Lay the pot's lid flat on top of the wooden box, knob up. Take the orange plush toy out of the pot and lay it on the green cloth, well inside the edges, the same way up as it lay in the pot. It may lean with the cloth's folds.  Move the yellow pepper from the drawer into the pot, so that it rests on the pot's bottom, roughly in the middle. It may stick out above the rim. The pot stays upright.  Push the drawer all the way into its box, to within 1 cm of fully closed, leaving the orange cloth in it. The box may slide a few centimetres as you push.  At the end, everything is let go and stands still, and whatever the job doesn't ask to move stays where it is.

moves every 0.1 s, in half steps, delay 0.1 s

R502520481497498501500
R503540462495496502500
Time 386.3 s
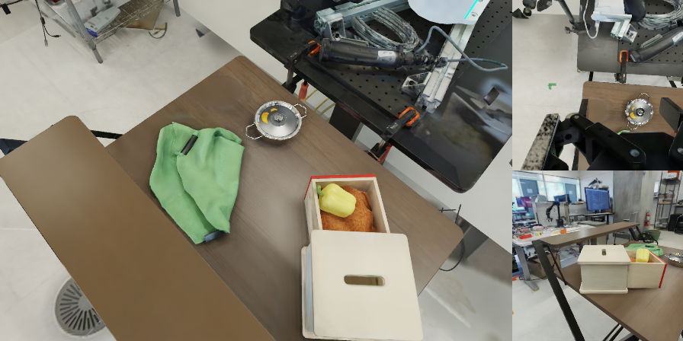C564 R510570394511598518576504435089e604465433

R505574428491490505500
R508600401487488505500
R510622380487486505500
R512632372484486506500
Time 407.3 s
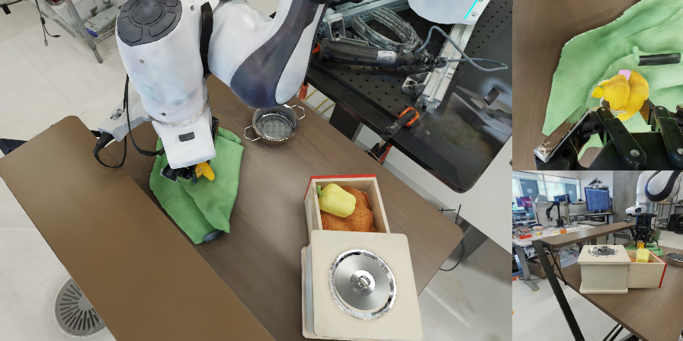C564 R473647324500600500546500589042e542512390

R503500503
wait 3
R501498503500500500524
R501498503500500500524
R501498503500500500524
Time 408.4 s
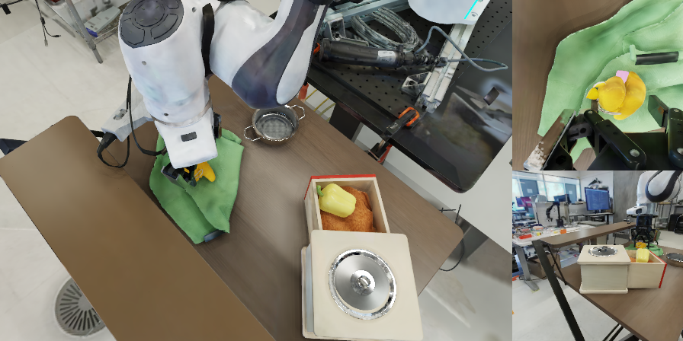C564 R474648325501600500547500589066e542512390

R497494497
R497496497
R499498497
R500500496
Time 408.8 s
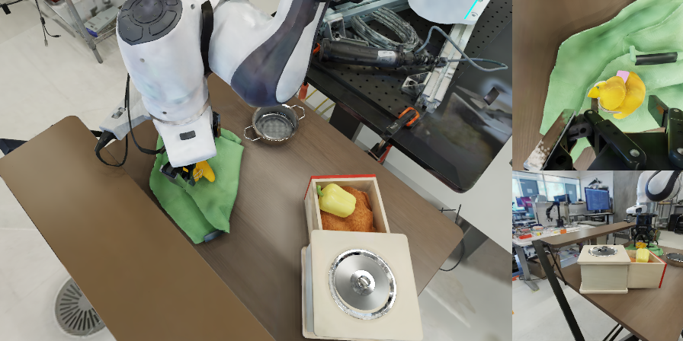C564 R473647325500600500547500588066e543511390

R500502496
R505476498
R509452500
R540420493
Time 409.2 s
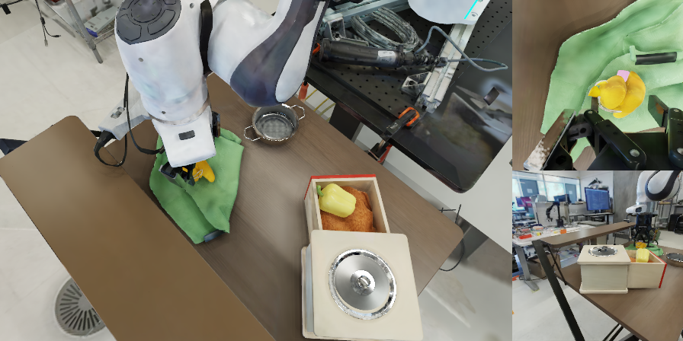C564 R473645324501600500547499588066e543510390

R572396490500498500500
R619398477500494500487
R652408470502494501487
R674422466502494501491
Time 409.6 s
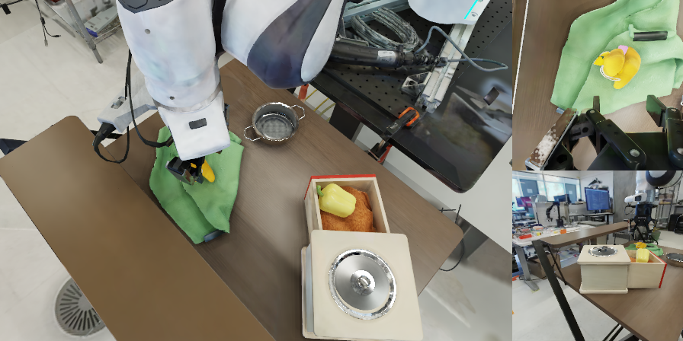C564 R481633319501600499544501590058e549501391

R680434467504496502500
R677438468501496503500
R670440469501496503500
R667440467500496504500
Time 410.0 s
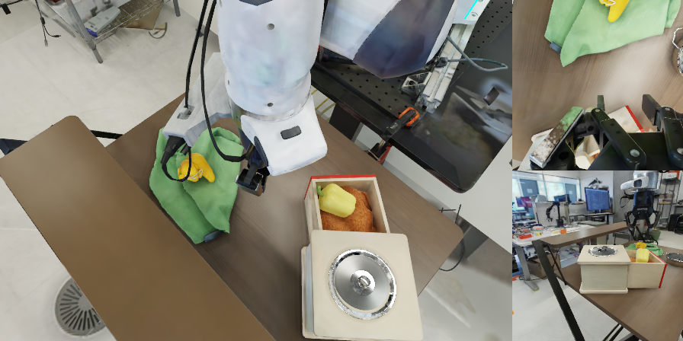C564 R507623310502600500538499592053e560490391

R662442468498496504500
R642468474
R620494480
R570508495
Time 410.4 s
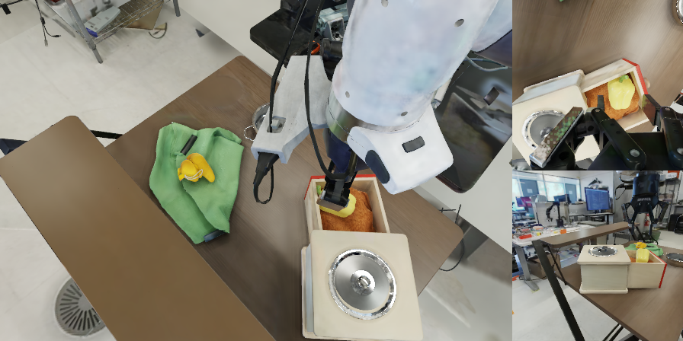C564 R532615303502600501534499594053e570483391

R532512501498506504500
R503508503496506505500
R492504503496506505500
R490504502496504505500
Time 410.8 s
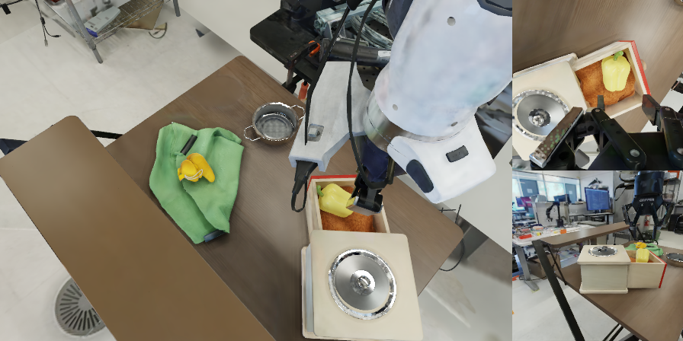C564 R539616302503600502534497594053e573482390

R492504503496504505500
R494502504496504505500
R494500504
R496498505
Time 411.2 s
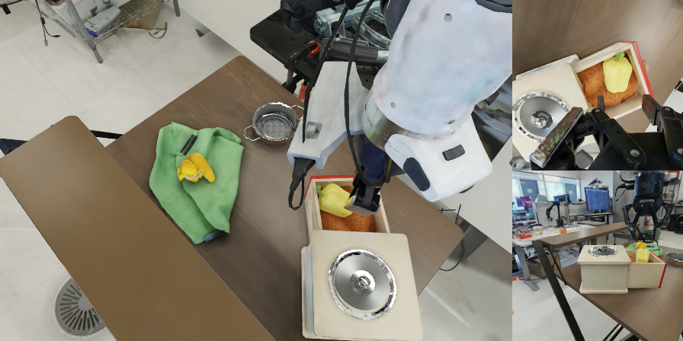C564 R539617302502600500536499593053e573481390

R497496503
hold
hold
hold
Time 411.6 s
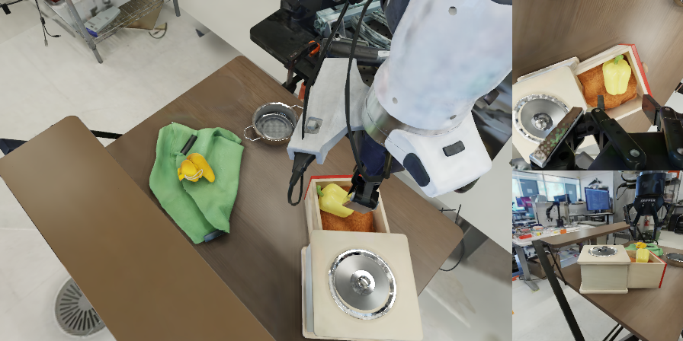C564 R538616302500600500536500593053e573481391

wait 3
R497530492
R493556486
R491556485
R493564486
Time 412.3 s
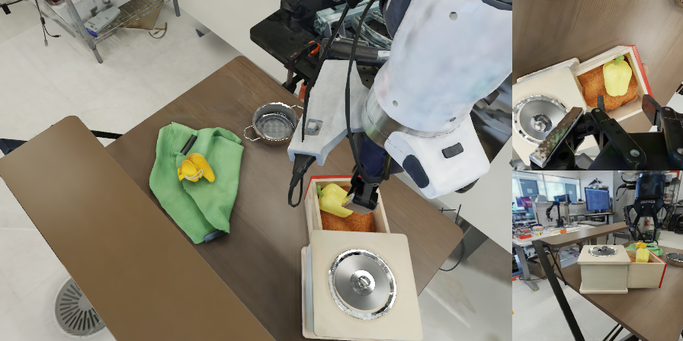C564 R538618303500600500536500593053e573482390

R492564483
R492560483
R493558482
R493544482
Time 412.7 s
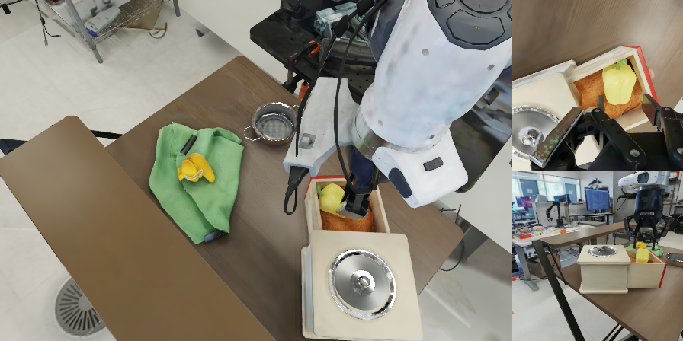C564 R538626303500600500536500593053e570485388

R494540480
R494536480
R493532482
R493532482
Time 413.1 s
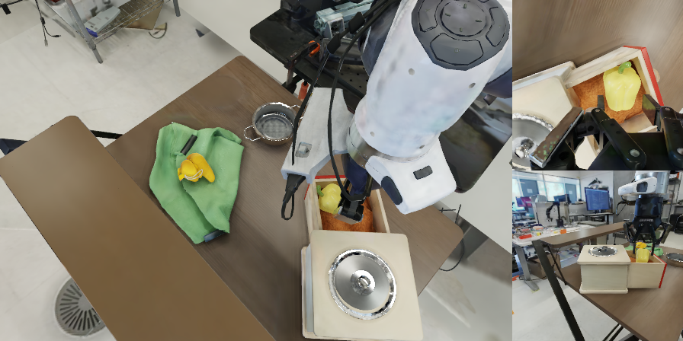C564 R538630303501600500536500593053e568488386

R493532482
R493530482
R497526488
R499520493
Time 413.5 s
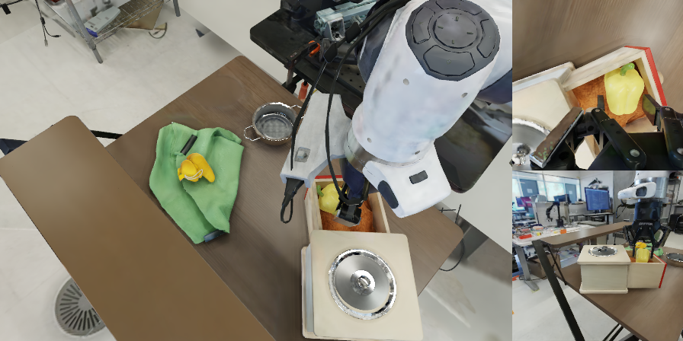C564 R538633303501600500536500593053e567489385

R498516495
R498514495
R499514493
R499514493
R499514493
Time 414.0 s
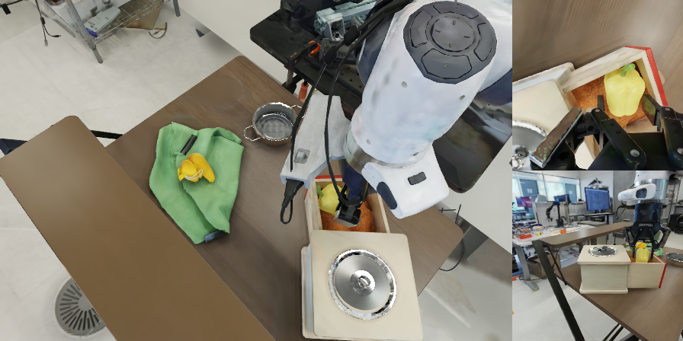C564 R538634303501600500536500593053e567489384

R499512493
R499510493
R496504494
R494502493
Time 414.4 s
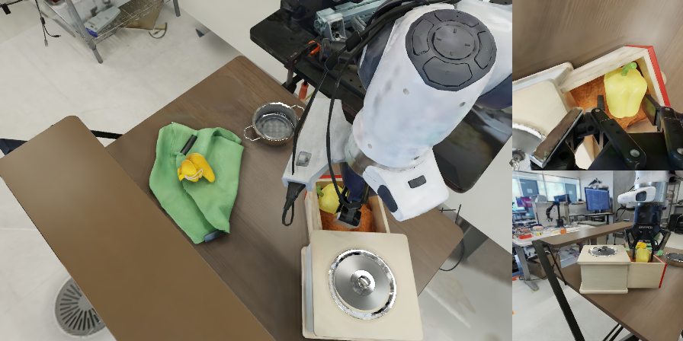C564 R538635303500600500536500593053e567490383

R495498496
hold
hold
hold
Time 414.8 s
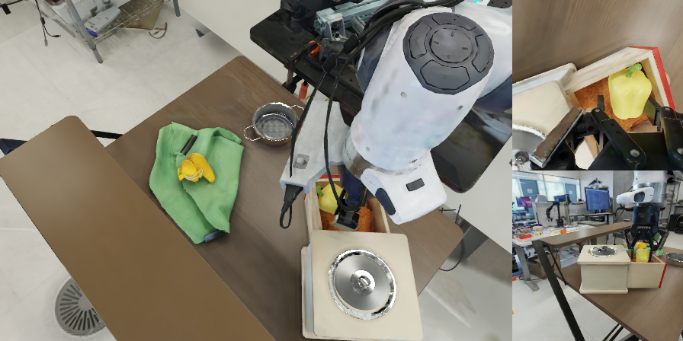C564 R538635302500600500536500593053e567491383

hold
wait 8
R501500503502498501460
R502500501500498500460
R502498501500498500460
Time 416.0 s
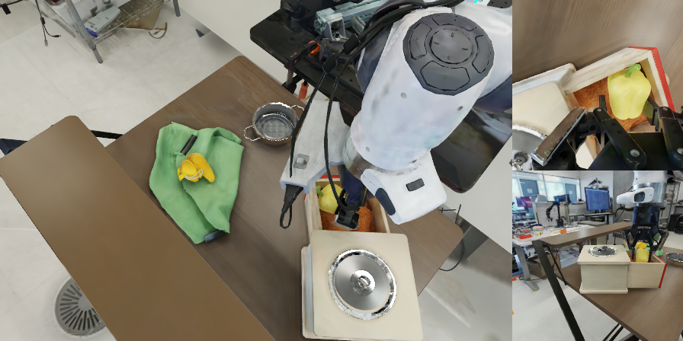C564 R538635302500600500536500593044e567491383

R502498501500500500461
R502498501500500500464
R502498501500500500464
R502498501500500500464
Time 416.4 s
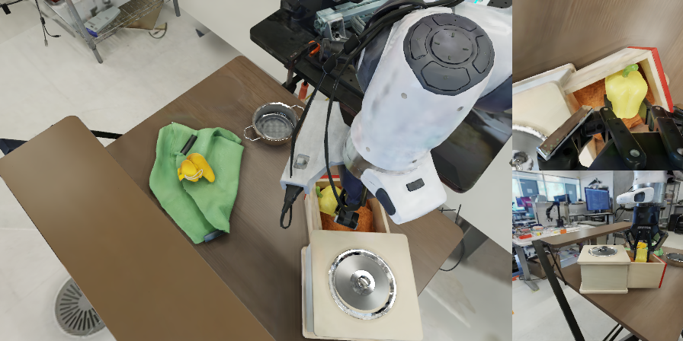C564 R538635302500600500536500593037e567490383

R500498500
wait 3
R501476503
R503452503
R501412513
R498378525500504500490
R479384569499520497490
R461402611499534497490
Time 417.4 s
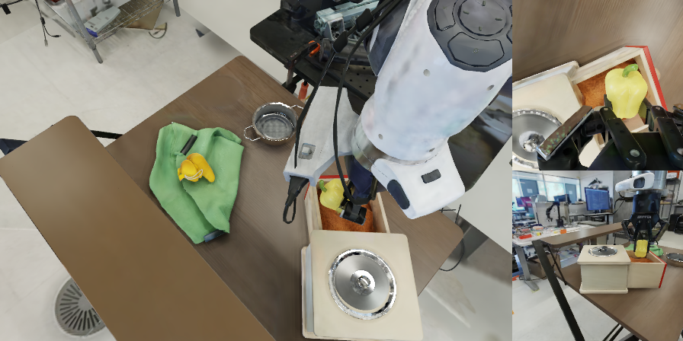C564 R537625302499600501537500593037e570486387

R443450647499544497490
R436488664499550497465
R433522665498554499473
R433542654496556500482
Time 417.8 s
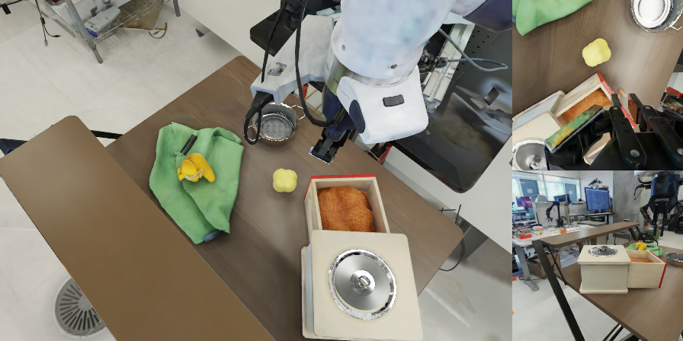C564 R528617321500600503555498583014e574477398

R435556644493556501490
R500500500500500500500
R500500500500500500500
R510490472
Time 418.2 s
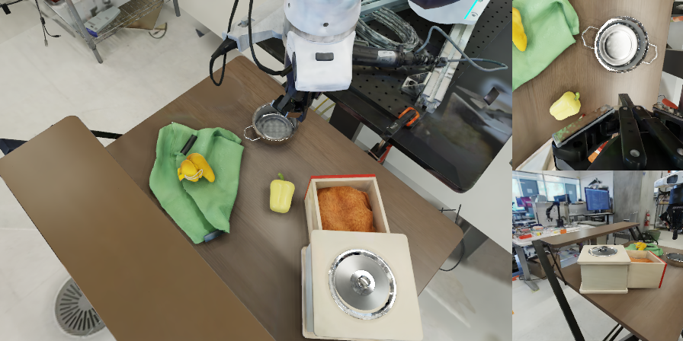C564 R520622338501600503569497572000e573476402

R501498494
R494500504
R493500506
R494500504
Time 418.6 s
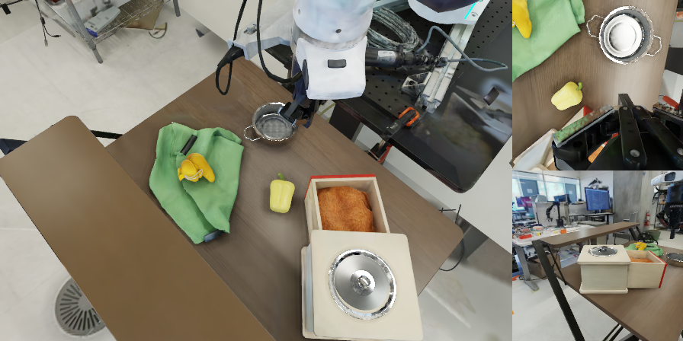C564 R521621335501600503567497574000e573476402

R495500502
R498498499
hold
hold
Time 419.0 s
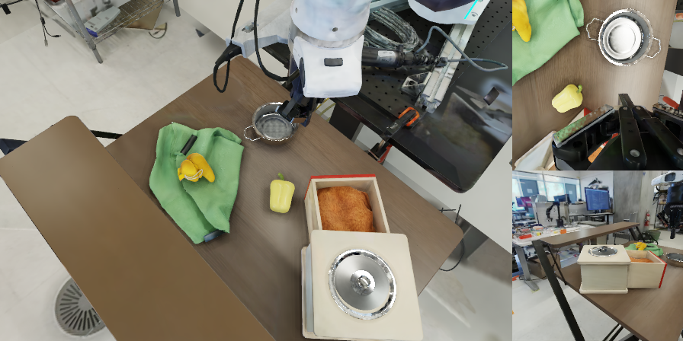C564 R521621336500600503568497573000e573476402

hold
R516502487494522498540
R534508478488546497540
R550512469485562495540
R561516465480570496540
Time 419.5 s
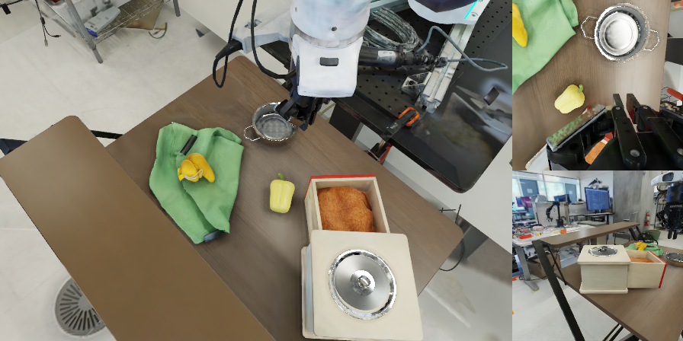C564 R522622335502600501577498563019e573476402

R567518466480572496537
R566516468479574498527
R565514469481574498517
R563512471481576498507
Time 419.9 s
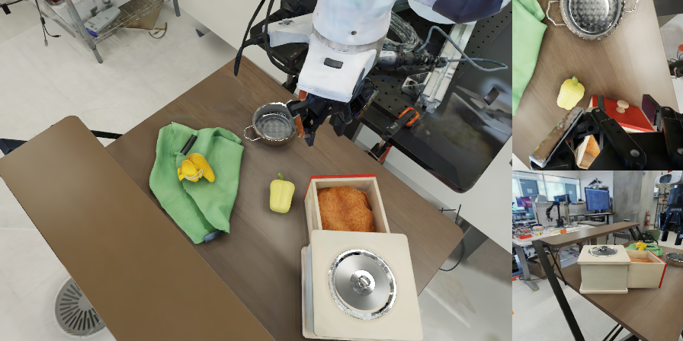C564 R531624329504599491595499531057e575476400

R547508481486554498500
R529502493491530500500
R511498500495514502500
R503496503497506503500
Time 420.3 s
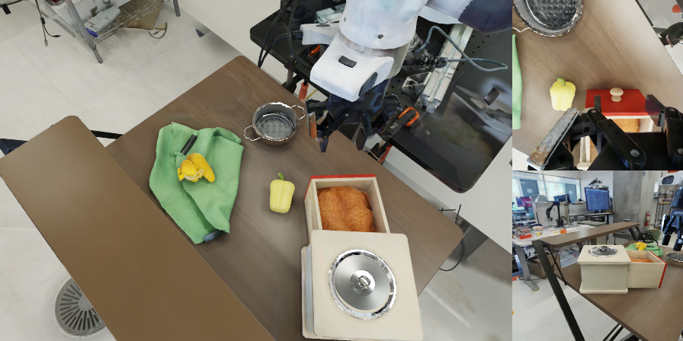C564 R537626325503599484600498505060e576476399

R503496503497504503500
R503496503
R505496504
R506498502
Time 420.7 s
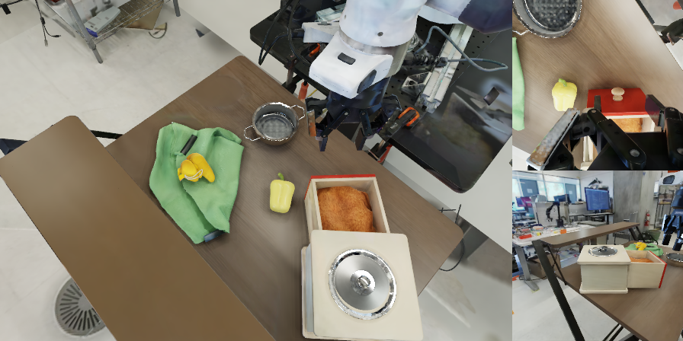C564 R537626326502599483600499503060e576476399

R504498502
hold
hold
hold
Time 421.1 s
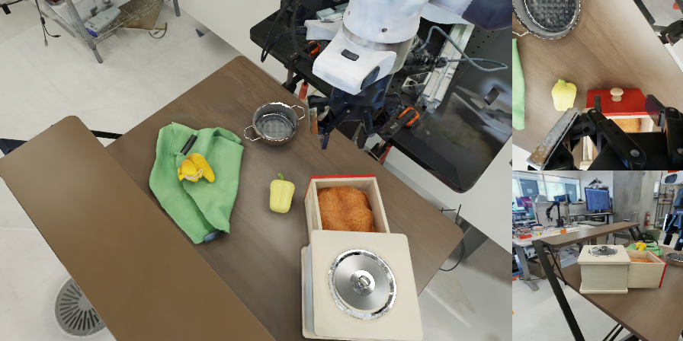C564 R538625326501598483600499503060e577476399

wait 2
R502530496497500501500
R504558495496498500500
R506586492494498499500
R506608487492496499500
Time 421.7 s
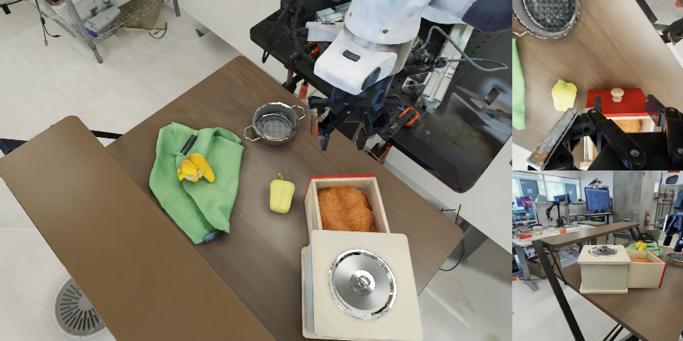C564 R538628326500598481600501502060e576477398

R501594487494496498500
R497576466493496497500
R490554441493496497500
R490534422490500498500
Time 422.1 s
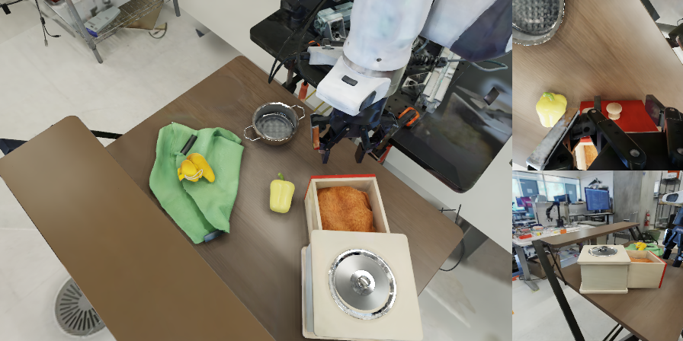C564 R540639325500598479600500502060e568483392

R493522416489504500500
R498518414487506499500
R505518413487508499500
R507518409487510499500
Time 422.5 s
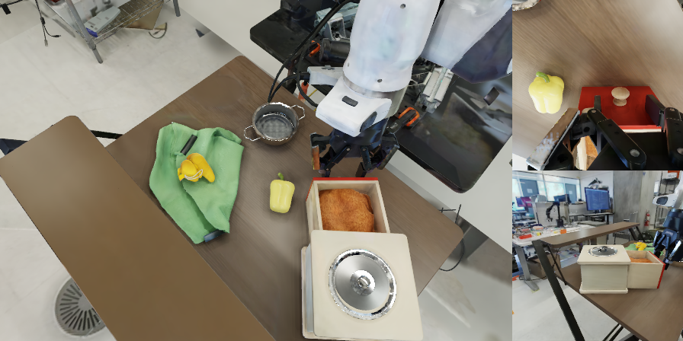C564 R540640315499596473600501501060e566487388

R507518409487512499500
R503520408490510498500
R498520410490506498500
R491520431494504498500
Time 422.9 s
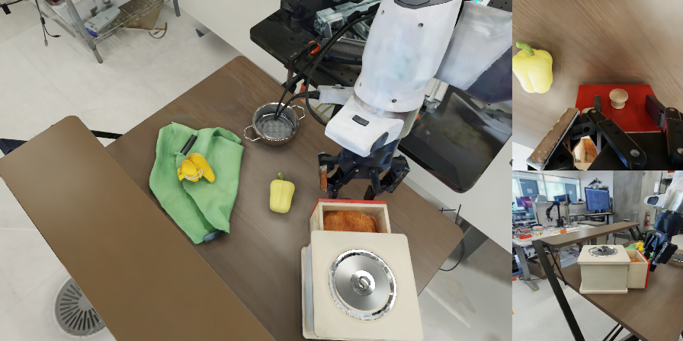C564 R543640304498595468600501497060e566490384

R485520439494502498500
R484522445
R485520448496502498500
R489520454
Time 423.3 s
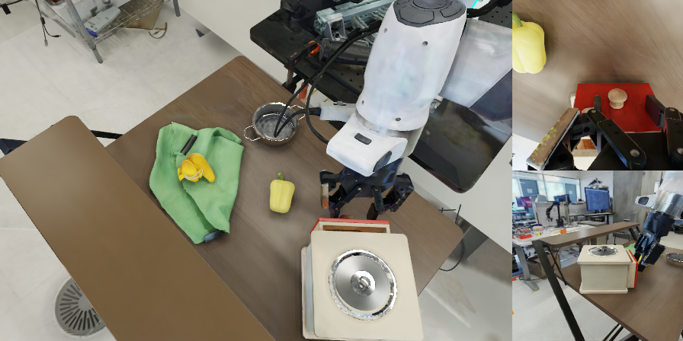C564 R542640296498594465600501496060e566493381

R491520459
R491522466498502499500
R490522467
R489522469
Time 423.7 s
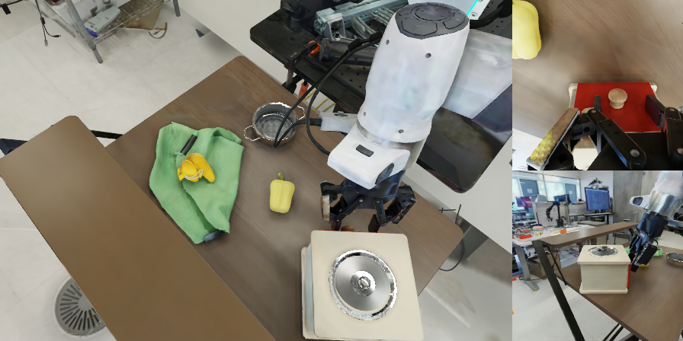C564 R542640291498593463600501496060e566495379

R489520471
R489520471
R490520478
R489520484
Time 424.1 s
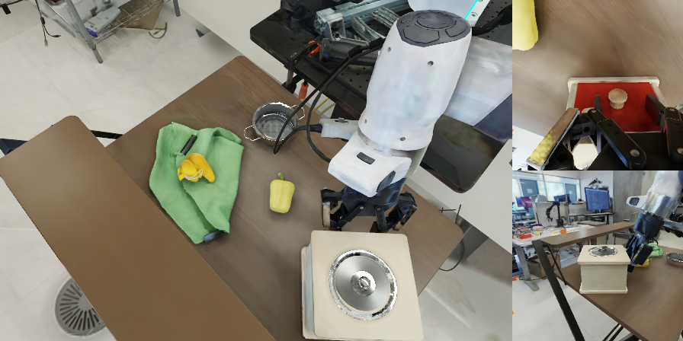C564 R542640288497593462600501496060e566496377

R491520490
R491520492
R491520492
R491520492
R492518492
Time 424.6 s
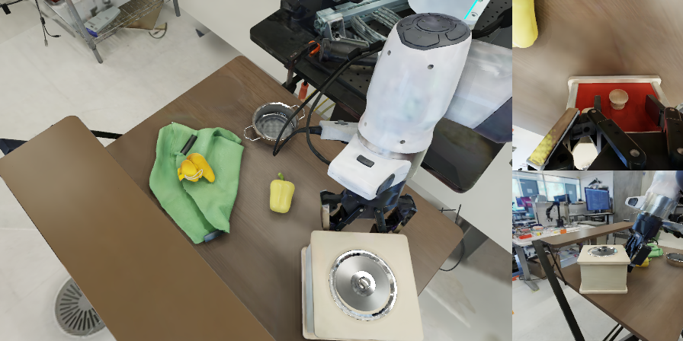C564 R542640287497593463600501496060e566497377

R495514491
R499508493
R500502496
hold
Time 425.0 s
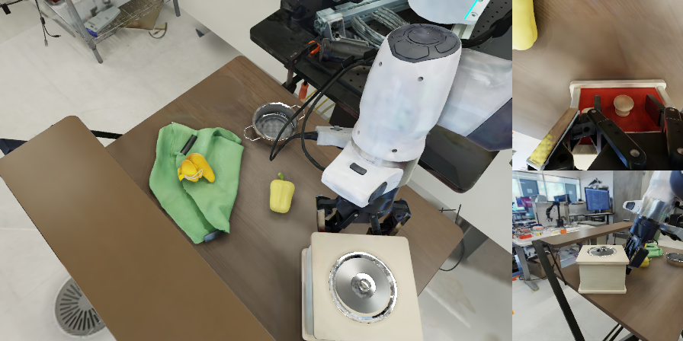C564 R541643286498593463600500495060e565499375

R502496501
R502496501
R502496501
R501492522
R503490543
R495480576504500500510
R488468608511500500510
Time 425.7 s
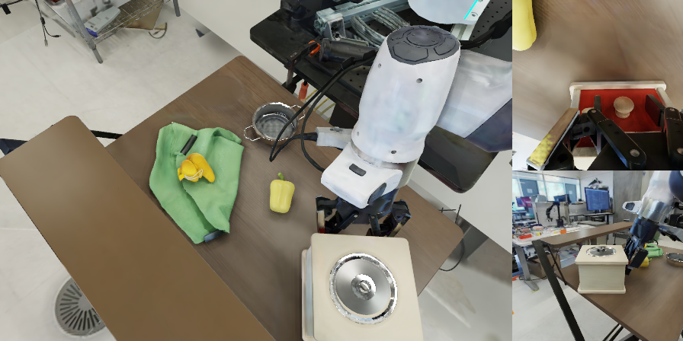C564 R541643287498593464600500495061e565498376

R455446620524502500507
R432426621538500499500
R403426604546502498500
R389430581549504497500
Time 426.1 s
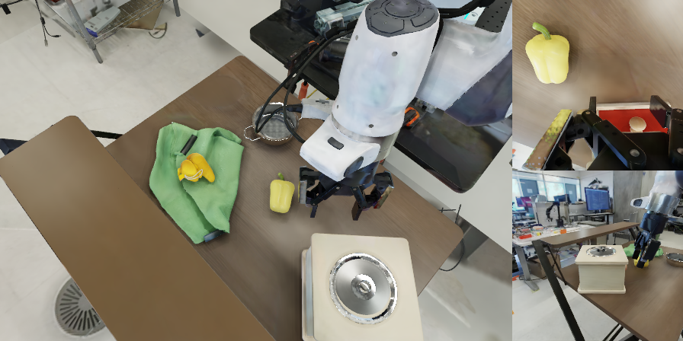C564 R533639301499597476600499493070e567492380

R391456555542506499500
R394484539536504498500
R429508528522502499500
R460520517513502499500
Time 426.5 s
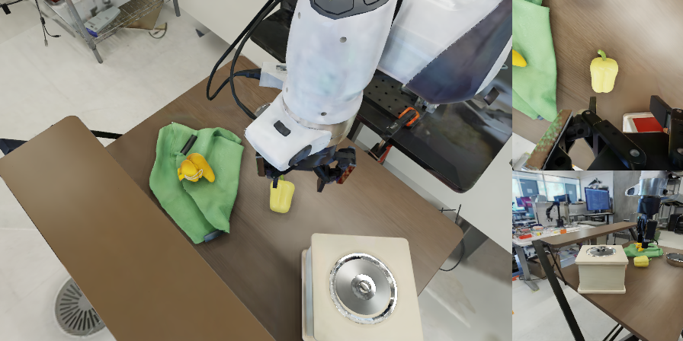C564 R516630309500600495600500491070e572488382

R484526511509500500500
R497522507507500499500
R499516508
R498512510
